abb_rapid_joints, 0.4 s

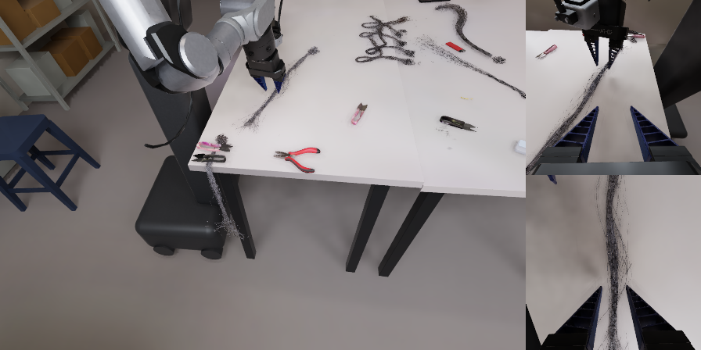R joints -34 -24 59 -109 -31 81 -88, 247 24 27, 11 33 -94, 95 -32 0, 45. L joints -33 80 -85 -97 -5 -37 56, 201 187 66, 5 -84 -53, -100 -6 1, 61. Camera 365 -774 552, -15 63 -76, 99 12 -10
T_ROB_R: MoveAbsJ [-34.3,-23.7,59.0,-109.2,-30.8,80.9,-87.8], vmax, fine, tool0;
T_ROB_R: g_MoveTo 44.9;
T_ROB_L: MoveAbsJ [-33.2,79.8,-85.0,-96.6,-5.0,-37.0,56.4], vmax, fine, tool0;
T_ROB_L: g_MoveTo 61.5;

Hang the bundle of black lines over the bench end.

T_ROB_R: MoveAbsJ [-33.8,-23.5,59.6,-107.9,-30.0,79.6,-88.1], vmax, fine, tool0;
T_ROB_R: g_MoveTo 45.6;
T_ROB_L: g_MoveTo 62.3;
